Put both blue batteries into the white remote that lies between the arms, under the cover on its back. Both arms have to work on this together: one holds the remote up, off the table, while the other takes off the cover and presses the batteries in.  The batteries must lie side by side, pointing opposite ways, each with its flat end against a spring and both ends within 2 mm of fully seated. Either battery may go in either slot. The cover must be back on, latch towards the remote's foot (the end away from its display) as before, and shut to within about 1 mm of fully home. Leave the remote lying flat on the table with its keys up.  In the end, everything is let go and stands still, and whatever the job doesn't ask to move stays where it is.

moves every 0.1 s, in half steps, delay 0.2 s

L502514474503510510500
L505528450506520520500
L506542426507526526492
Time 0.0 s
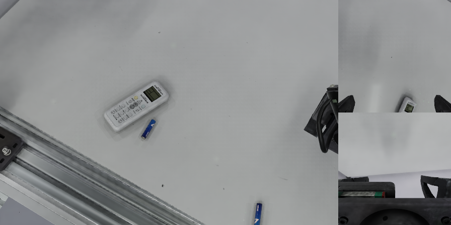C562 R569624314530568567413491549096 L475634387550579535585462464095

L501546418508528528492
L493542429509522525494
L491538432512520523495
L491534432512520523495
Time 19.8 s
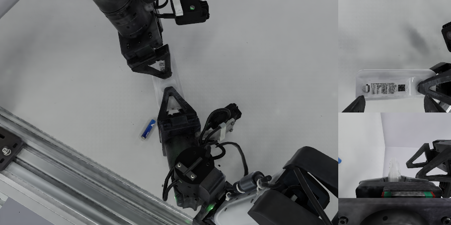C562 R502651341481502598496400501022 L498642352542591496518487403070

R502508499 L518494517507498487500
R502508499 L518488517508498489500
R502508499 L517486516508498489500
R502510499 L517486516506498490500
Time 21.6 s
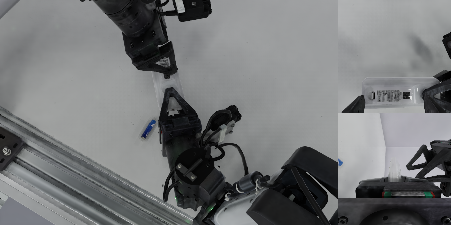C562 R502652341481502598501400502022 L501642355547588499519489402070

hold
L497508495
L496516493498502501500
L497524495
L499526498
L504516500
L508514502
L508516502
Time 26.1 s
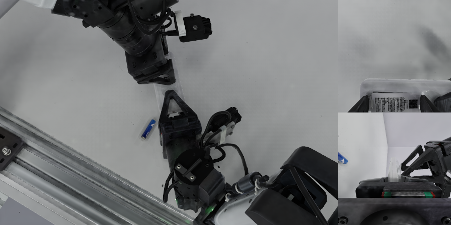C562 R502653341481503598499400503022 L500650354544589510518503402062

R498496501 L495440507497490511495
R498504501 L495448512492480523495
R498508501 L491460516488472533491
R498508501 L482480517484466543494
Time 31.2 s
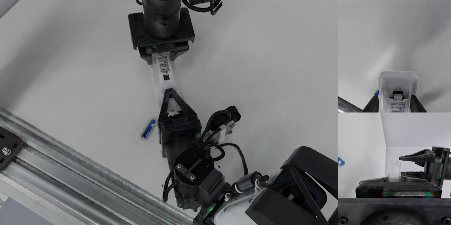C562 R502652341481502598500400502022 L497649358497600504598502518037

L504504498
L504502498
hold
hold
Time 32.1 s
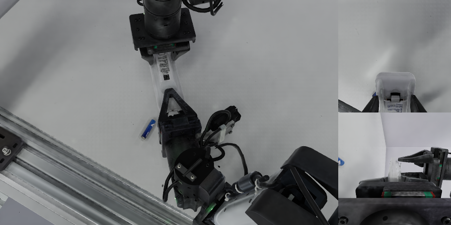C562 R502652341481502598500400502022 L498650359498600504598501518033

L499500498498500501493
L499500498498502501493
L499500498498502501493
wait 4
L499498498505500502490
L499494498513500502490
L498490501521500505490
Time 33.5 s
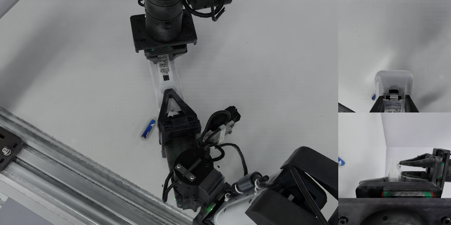C562 R501652341481502598500400502022 L498649359497599510598501518024

R500512500 L436474521497500499490
R500520500494500494490 L437486518
R505526497494500492490 L416490520497502504490
R516530500492506493490 L402496525498504508490
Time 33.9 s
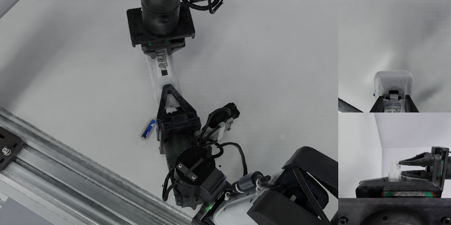C562 R500648341479498598504400499022 L496645359500599510598498519024

R513528500494504492490 L399508523496502509490
R508522498494502494490 L406526519495504503490
R504518498 L420540516493504499490
R501512497 L435552514495506498490
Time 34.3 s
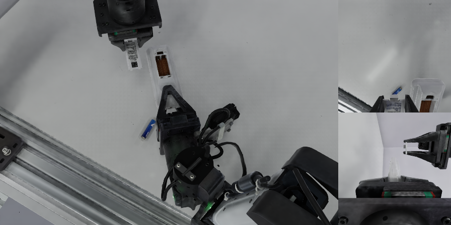C562 R501650341481500598502400501022 L482643362498600507598501520024

R499508498 L469568514495506496490
R499506498 L495584512494506494490
R497504499 L509594509495504491490
R497504499 L515594510494504492490
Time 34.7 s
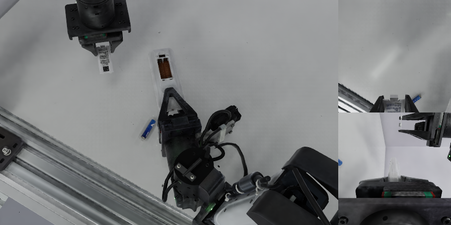C562 R502651341482502598500400502022 L470650362496600502598504520024

L516592512494502494490
L516584512494502494490
L510562510
L507552510
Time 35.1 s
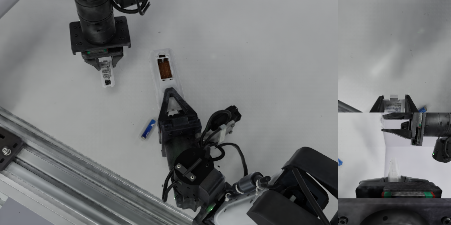C562 R502651341482502598500400502022 L470661362498600498598502518024

L507548510
L502552508
L498548505
L497544506
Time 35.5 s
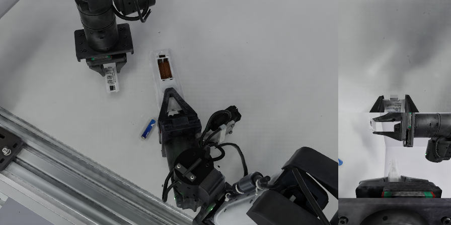C562 R502652341482502598500400502022 L472666362501600498598500518024

L497540506
L496542505
L494542506
L494538506
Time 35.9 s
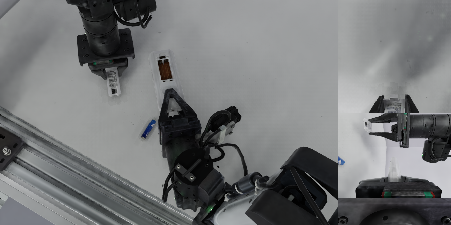C562 R502652341482502598500400502022 L472669363501600498598499518024

L494534506
L493530504500500504514
L490528503500500504510
L490528503498500505508
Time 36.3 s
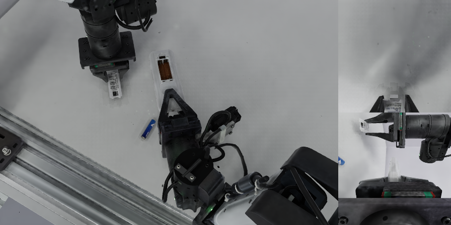C562 R502652341482502598500400502022 L473672363502600498598499518024

L490526503
L490526503
L490524503
L490520503
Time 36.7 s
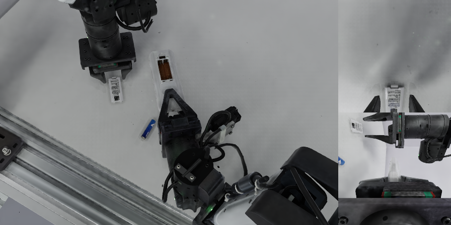C562 R502652341482502598500400502022 L473672363501600497598499518034

L495512503
L497504504
hold
hold
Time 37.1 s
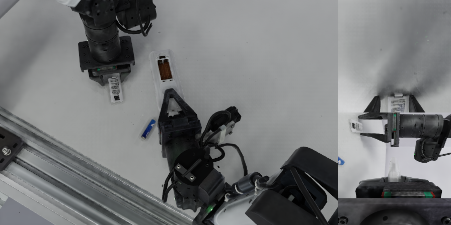C562 R502652341482502598500400502022 L471675363500600497598501518034

hold
hold
R521498509 L498470501
R542498518 L498440501
R546500518 L498432501
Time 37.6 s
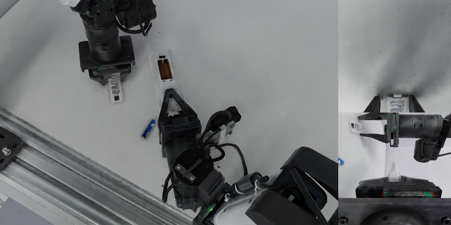C562 R502652341482502598500400502022 L472675363500600497598501518034

R565498524 L519432490503512496500
R568490525 L534442475503524494500
R561484521502494504490 L535458468504528495500
R566474526505494504490 L548460454504534495500
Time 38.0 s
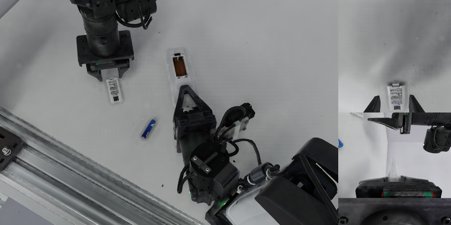C562 R510655345483504599499400504022 L471670362498600496599502517034

R566464526506494508490 L558460446504536495500
R555458523508494507490 L556460452504532495500
R553452522509494509490 L558464448504534498495
R547452520509494509490 L554470444503534501495
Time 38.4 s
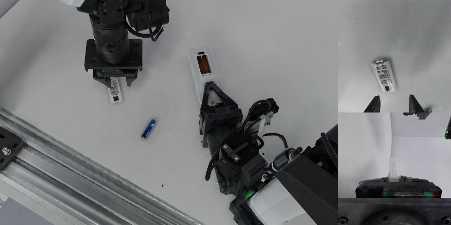C562 R522658349484507598497400507022 L478667355500600497600500500034

R537454514508492507490 L548474449504532503500
R523458508508494507490 L549480447503532501500
R505458502508494507490 L542486455503528501500
R494458497508494507490 L540490460503526501500
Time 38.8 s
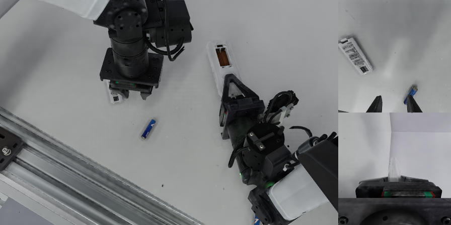C562 R531657353484507598498400506022 L486664346500600497598500482029

R494460497508496507490 L537490464503524501500
R496460497508498507490 L528496476504522498500
R498460496508498507490 L520502487504520498500
R496462497507498505490 L512506493504518498500
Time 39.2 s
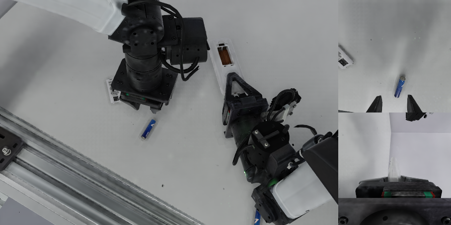C562 R531657353482506598499400506022 L491665340498600497595501470029

R497474499506498503490 L514510497504518498500
R497490499 L513512495503516496500
R499506498 L512514493503516496500
R499510498 L512514493503516496500
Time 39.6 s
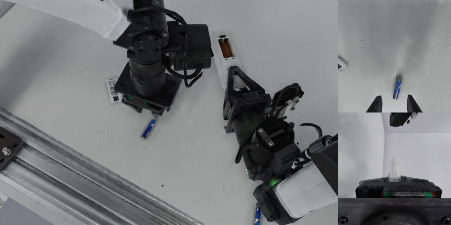C562 R531651353481502598501400502022 L492666339498600498593501464029

R500512500 L508512494504514498500
R500510500 L506510494504510498500
R500510500 L503504494504508498500
R500510500 L503500494
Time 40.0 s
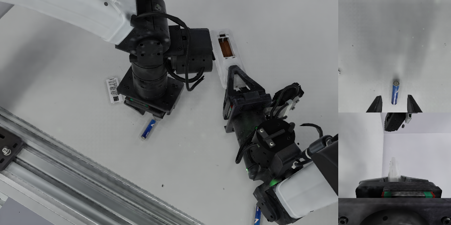C562 R531651353481501598502400501022 L493668339499600498591500458029

R500510500 L504498495
R500510500 L504498495
R500508500 L504498495
R500508500 L504498498
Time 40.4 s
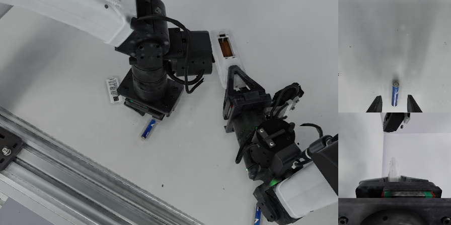C562 R531651353481501598502400501022 L493669339499600499590500456029

R500508500
R500508500
R500508500
R500508500
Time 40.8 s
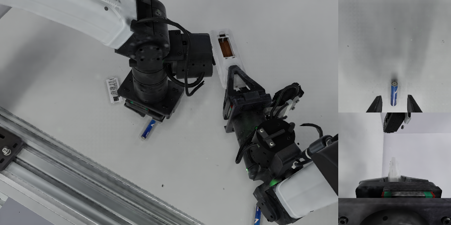C562 R531651353481501598502400502022 L493669338499600499589501455029

R500508500
R500506500
hold
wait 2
L498510496
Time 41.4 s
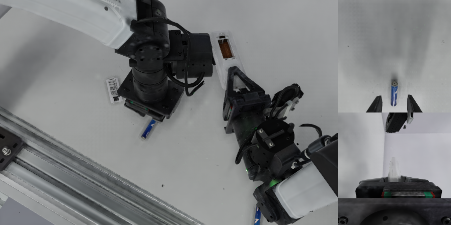C562 R531652353481502598501400502022 L493669338499600499589500455029

L496518493500502500500
L494526489500504500500
L492526489
L494526492499504503492
L495526496499502503492
L495530498499502503495
